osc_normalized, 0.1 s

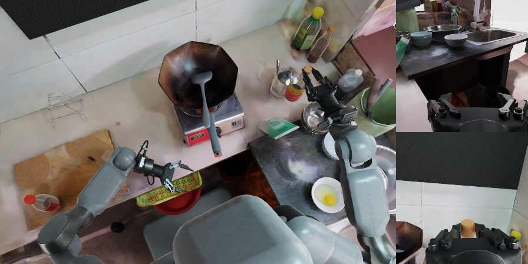R 399 -566 459, 97 -17 -19, -15 -98 12, 28. L 299 -69 109, -59 -71 -38, -77 64 -1, 87. Camera 93 -4 1312, 30 -15 -94, -45 -90 0

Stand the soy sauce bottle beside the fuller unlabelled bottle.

[0.002, -0.032, 0.005, -0.001, -0.012, -0.015, 1.00, 0.000, 0.000, 0.000, 0.000, 0.000, 0.000, -0.99]
